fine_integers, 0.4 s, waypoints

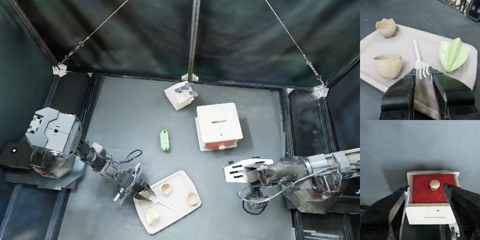R 25 -192 128, 35 6 -94, -23 97 -2, 45. L -98 103 27, -40 -85 -33, -90 43 0, 17. Camera -199 5 940, 42 2 -91, 9 -100 2
2477,-19228,12756,-3331,27619,267,4454,-9779,10309,2657,10622,-16772,7551,1661

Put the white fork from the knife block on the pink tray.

2487,-19218,12751,-3328,27620,268,4536,-9690,10334,2573,10700,-16734,7591,1310
